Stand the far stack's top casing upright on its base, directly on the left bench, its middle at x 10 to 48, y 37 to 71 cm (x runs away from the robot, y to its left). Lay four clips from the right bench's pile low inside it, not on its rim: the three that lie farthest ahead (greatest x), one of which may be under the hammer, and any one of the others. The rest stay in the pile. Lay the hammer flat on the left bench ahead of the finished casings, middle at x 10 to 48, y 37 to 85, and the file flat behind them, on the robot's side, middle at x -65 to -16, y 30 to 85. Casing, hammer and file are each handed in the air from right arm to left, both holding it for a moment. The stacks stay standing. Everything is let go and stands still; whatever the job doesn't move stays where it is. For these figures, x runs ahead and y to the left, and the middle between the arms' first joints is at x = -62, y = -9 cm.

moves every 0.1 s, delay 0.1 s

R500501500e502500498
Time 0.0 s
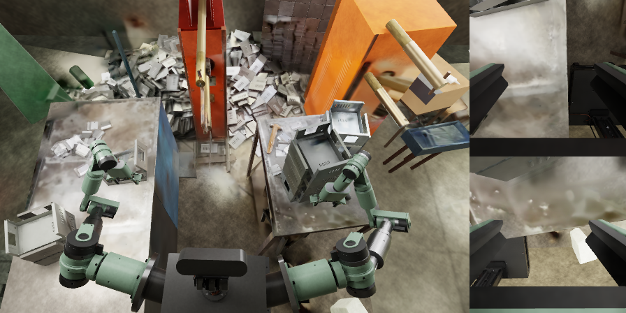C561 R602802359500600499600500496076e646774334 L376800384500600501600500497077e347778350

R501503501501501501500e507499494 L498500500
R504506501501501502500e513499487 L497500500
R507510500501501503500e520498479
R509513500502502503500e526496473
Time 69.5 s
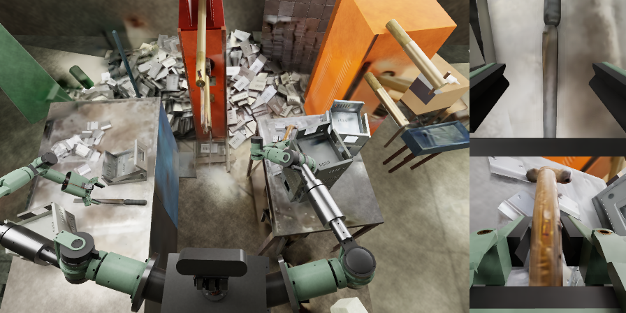C561 R571831464553558562583451475028e566728373 L333833382546589499498500400076e296709324

R489500494500499501490
R489500494
R491500496501499501490
R497496498e506496502
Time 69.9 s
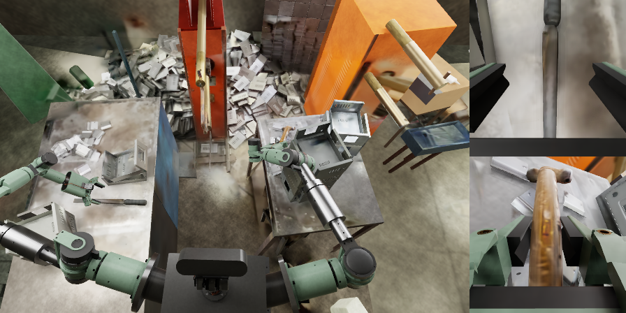C561 R568831462551558563584452476028e566726374 L333833382546589499498500400076e296709324

R502490500
R503479502
R501471503
R500481502
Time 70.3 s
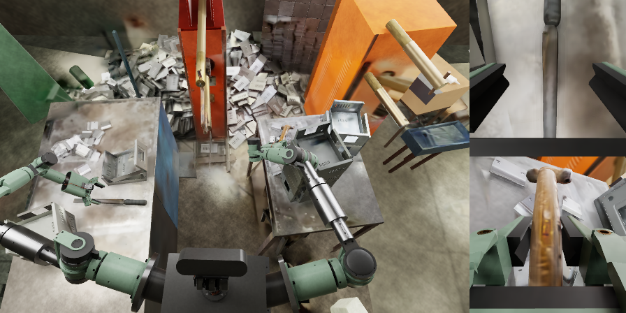C561 R567826462550559564585452477028e567722374 L333833382546589499498500400076e296709324

R500494501
hold
hold
hold
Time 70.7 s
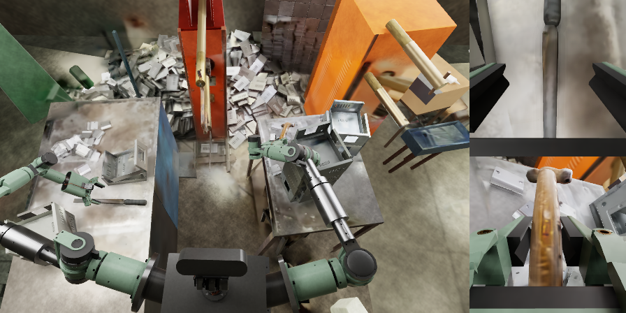C561 R566822462550559564585453477028e568718375 L333833382546589499498500400076e296709324

hold
R497499501499498500490e502498500
R489498503499494501490e504492501
R478495505498489503490e507484502
R467491503497483504490e511475502
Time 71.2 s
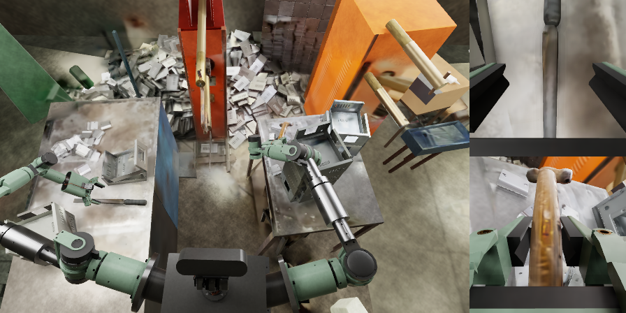C561 R563822463545560566587453483028e570716375 L333833382546589499498500400076e296709324

R458488498497479505490e514469502
R450487490496475506490e516464500
R445485479494472506490e519460498
R444483464492470506490e521457496
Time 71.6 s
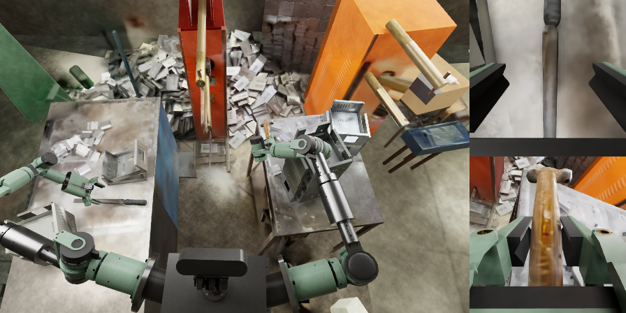C561 R543818460516567573591461516028e576703375 L333833382546589499498500400076e296709324

R445483448491469507490e523456494
R449481433491469507490e524456491
R455480420490469507490e525458489
R463479410489470507490e525460487
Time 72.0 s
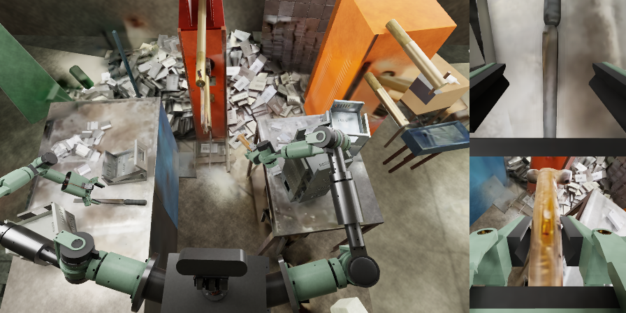C561 R520811436477576561576475560028e585685372 L333833382546589499498500400076e296709324

R473479406489473506490e523463485
R482479407490475505490e521468485
R490480413491478505490e520473486
R495482426492482504490e517479488
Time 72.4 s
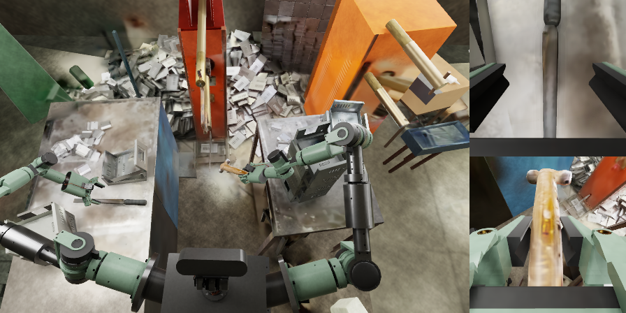C561 R510803397451580535548492587028e594671366 L333833382546589499498500400076e296709324

R498486444494487503490e512484490
R500491468496493502490e507491494
R501496488499497501490e503496498
R500499498
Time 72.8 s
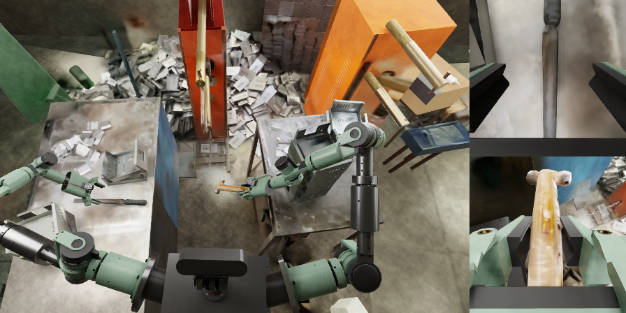C561 R509798377444580520533500594028e598665363 L333833382546589499498500400076e296709324

hold
hold
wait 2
L533494502499502495500e502503506
L606479502496507484500e508511519
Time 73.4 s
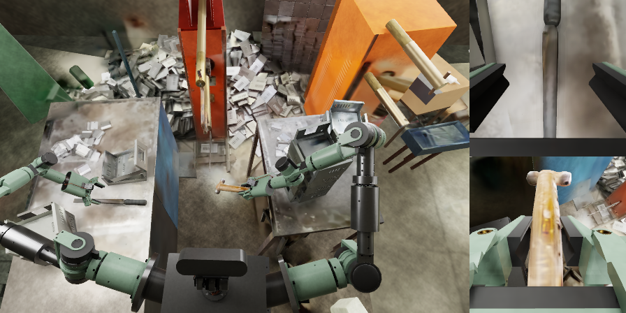C561 R509798377443580520534500594028e599665363 L335833382547588499498500400076e297709325

L656462492493512476500e513518529
L626463484494511480500e511516524
L553482488497505491500e505507510
L509497497
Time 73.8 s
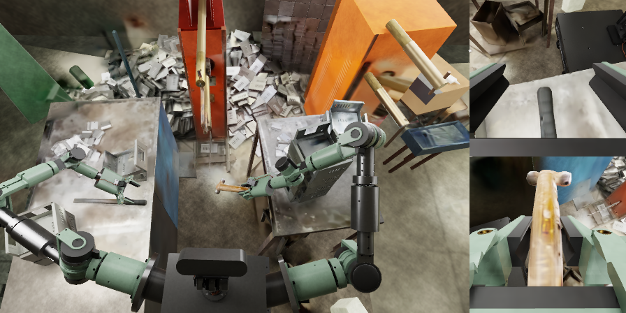C561 R509798377443580520534500594028e599665363 L383820377567572485484494401076e301714333

hold
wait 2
L508499504e502502505
L529498513501502497500e509508517
L557495524502503494500e520517532
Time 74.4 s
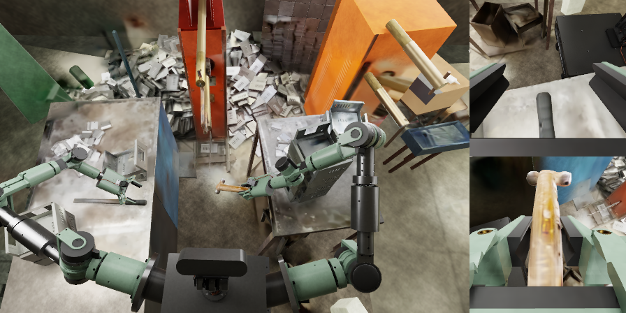C561 R509798377443580520534500594028e599665363 L386820378568572484484494402076e303716336

L584490529502504491500e530522544
L604484529501505489500e541526552
L619477523500506488500e552526554
L626470513500507487500e559524552
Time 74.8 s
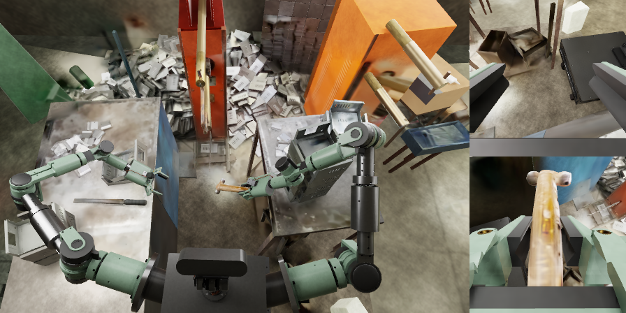C561 R509798377443580520534500594028e599665363 L423816388576562481478497403076e317725352

L625465502499506487500e563521546
L615464492498506488500e562517538
L598466486498506490500e557513530
L574472485498504493500e545509520
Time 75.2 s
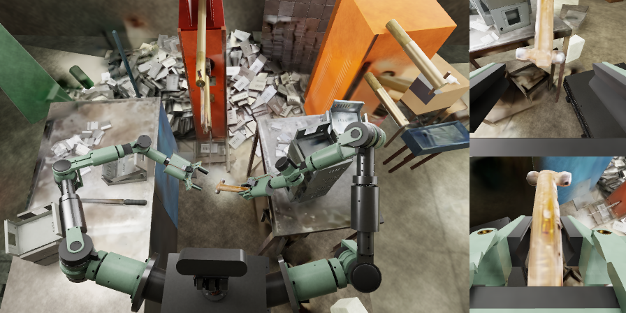C561 R509798377443580520534500594028e599665363 L472802387584548473469500405076e341733369

L544483489498503496500e527505511
L517494495e511502504
L503499499
hold
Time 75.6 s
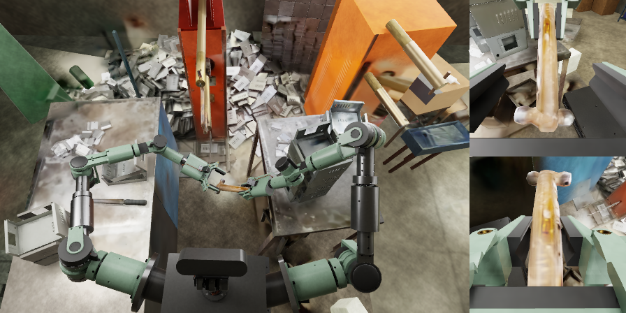C561 R509798377443580520534500594028e599665363 L488795383585542469466499406076e353736374

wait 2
L507511498500500499500e505510500
L519531495500500498500e518527499
L521536493499500498500e521531499
L511520494e512517499
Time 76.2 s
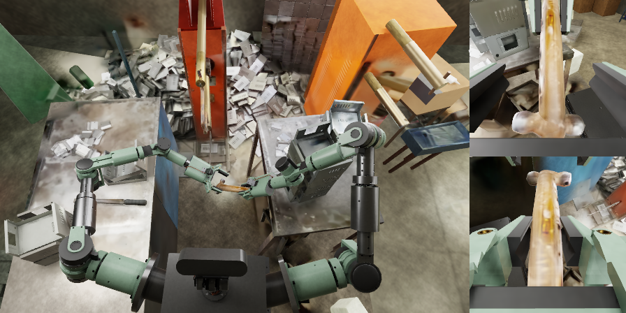C561 R509798377443580520534500594028e599665363 L493802383586541469466500406076e356740374

L503504498
hold
hold
hold
L500500500501500500460
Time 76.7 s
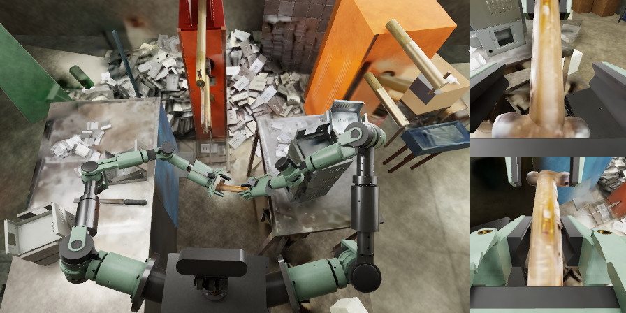C561 R509798377443580520534500594028e599665363 L494806381586541469466499406076e358744373

L500500500501500500460
L500500500500500500460
L500500500500500500460
L500500500500500500470
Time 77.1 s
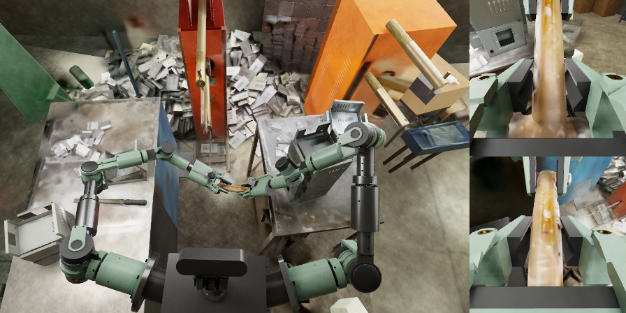C561 R509798377443580520534501594028e599665363 L494806382586541469466500406030e358744373

L500500500500500500471
L500500500500500500471
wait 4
R500500500500500500540
R500500500500500500540
R500500500500500500540
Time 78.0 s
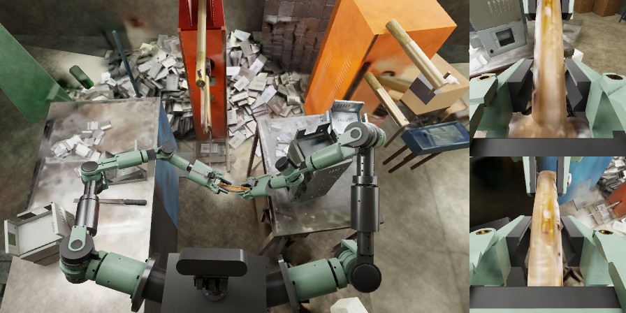C561 R509798377443580520534501594038e599665363 L494806382586541469466500406030e358744373

R500500500500500500528
R500500500500500500512
R500500500500500500506
hold
